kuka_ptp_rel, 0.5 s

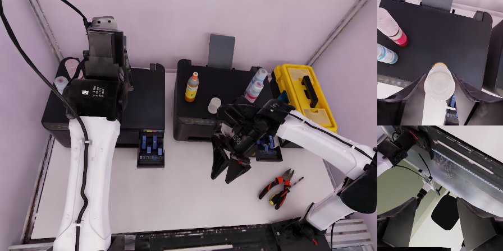R joints 35 103 89 -71 -44 40, 185 -12 206, -34 60 -72, -15 -80 -59, 62. L joints -10 96 113 -52 -11 -10, 440 258 363, 84 4 -55, 8 -100 4, 37. Camera 36 211 821, 46 -22 -86, -20 -97 15

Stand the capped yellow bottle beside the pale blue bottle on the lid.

R: PTP_REL {A1 -3.63, A2 0.77, A3 10.89, A4 8.13, A5 21.59, A6 -18.28}
L: PTP_REL {A1 6.39, A2 11.35, A3 11.97, A4 -3.37, A5 2.02, A6 0.12}
L: GRIP(0.0)
